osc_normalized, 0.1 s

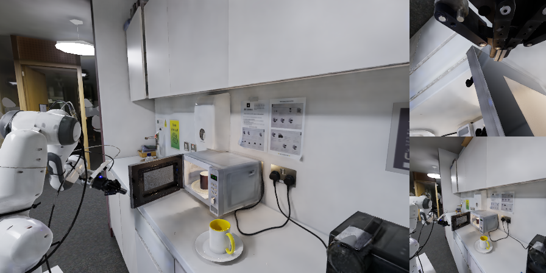R 477 256 95, 62 -66 -42, 78 59 22, 1. Camera -57 -754 548, 77 62 -14, 63 -78 -1

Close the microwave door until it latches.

[0.082, -0.014, 0.071, -0.038, 0.014, 0.008, 1.00]
